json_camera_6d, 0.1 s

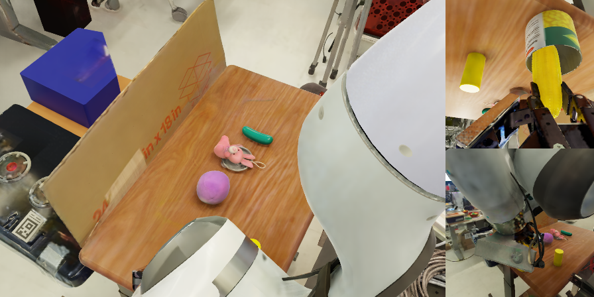R -60 187 758, 2 -1 100, -100 1 2, 28. Camera 797, 0 -63 -78
{"arm": {"position": [-0.060, 0.187, 0.758], "rotation": [0.014, 1.000, 0.008, -1.000, 0.014, 0.024], "gripper": 0.028}}

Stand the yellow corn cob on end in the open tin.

{"arm": {"position": [-0.068, 0.196, 0.768], "rotation": [-0.010, 1.000, 0.007, -1.000, -0.010, 0.010], "gripper": 0.000}}
